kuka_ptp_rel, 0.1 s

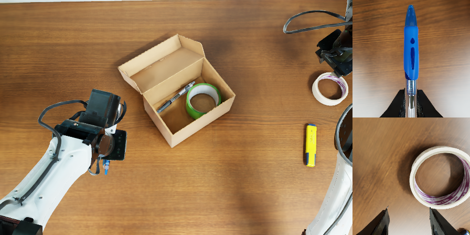R joints -15 136 123 -70 1 41, 476 -384 93, 11 -5 -99, -85 -52 -7, 38. L joints -17 85 48 -39 -4 -10, 282 177 75, 24 -1 -97, -9 -100 -1, 10. Camera 30 33 916, 36 -2 -93, -3 -100 1

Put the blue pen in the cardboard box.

R: GRIP(39.9)
L: PTP_REL {A1 -0.65, A2 0.58, A3 1.89, A4 -0.97, A5 -0.13, A6 0.44}
L: GRIP(0.0)
